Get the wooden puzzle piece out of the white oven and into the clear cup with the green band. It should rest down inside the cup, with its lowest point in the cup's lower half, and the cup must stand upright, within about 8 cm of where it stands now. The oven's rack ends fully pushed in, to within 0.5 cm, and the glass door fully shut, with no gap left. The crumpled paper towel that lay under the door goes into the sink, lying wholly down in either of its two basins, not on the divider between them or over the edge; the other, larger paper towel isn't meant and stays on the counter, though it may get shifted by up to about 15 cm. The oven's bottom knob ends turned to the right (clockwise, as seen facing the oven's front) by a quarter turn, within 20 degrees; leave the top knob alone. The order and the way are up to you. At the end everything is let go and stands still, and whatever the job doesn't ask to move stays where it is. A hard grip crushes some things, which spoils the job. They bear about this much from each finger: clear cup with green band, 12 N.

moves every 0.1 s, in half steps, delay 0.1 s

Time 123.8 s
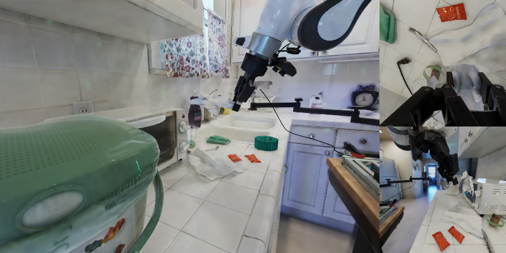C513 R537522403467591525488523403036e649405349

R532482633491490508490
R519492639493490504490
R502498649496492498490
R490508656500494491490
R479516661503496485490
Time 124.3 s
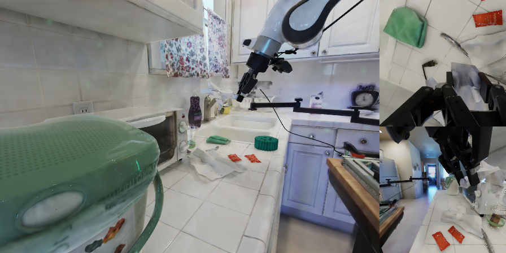C513 R545518429461590520488516402036e653406357

R472522665507498480490
R465526668511500475490
R459530671514502471490
R456534673518502467490
R454536674519504464490
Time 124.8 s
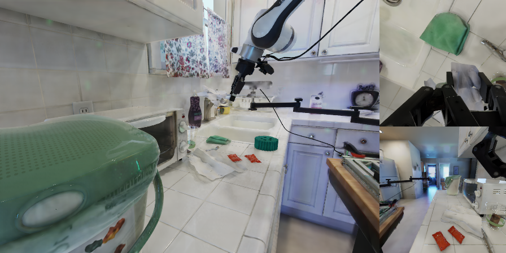C513 R544520457470592524487521403036e633408365

R455540675520504459490
R459542678521506456490
R463544680524508449490
R467546680527510446490
R476552675525512439490
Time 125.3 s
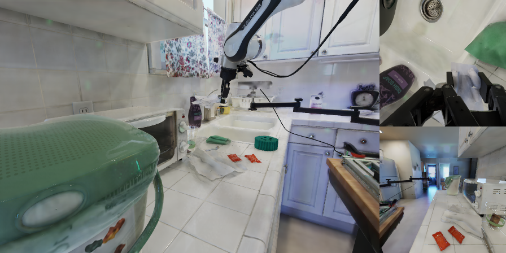C513 R539525486493593537490536407036e605420372

R483556671523512436490
R498564658519514432490
R510572646515514429490
R525596620505516437490
R534616600500518443490
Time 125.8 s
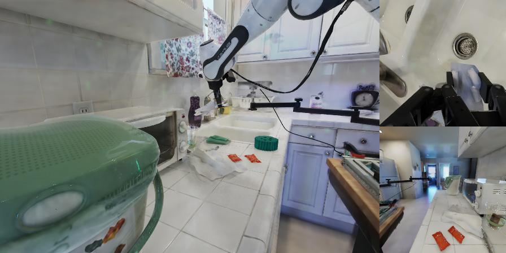C513 R542533511530584545499547412036e585446383

R536630571493520460490
R532634551490518474490
R522630531487516489490
R519624517486516499490
R514616504485516506490
